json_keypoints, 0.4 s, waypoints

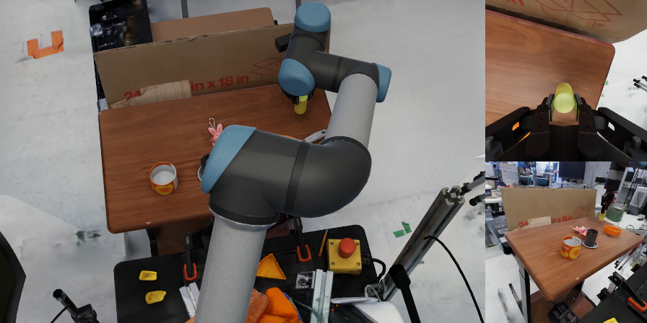R 741 -179 84, 0 0 -100, 28 -96 0, 27. Camera -124 81 1364, 48 -6 -88, -13 -99 0
{"arm": {"points": [740.9, -179.0, 203.8, 734.4, -156.8, 83.7, 747.5, -202.2, 83.9]}}

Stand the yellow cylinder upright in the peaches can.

{"arm": {"points": [734.2, -163.1, 219.7, 730.0, -148.7, 99.6, 738.7, -178.8, 99.8]}}
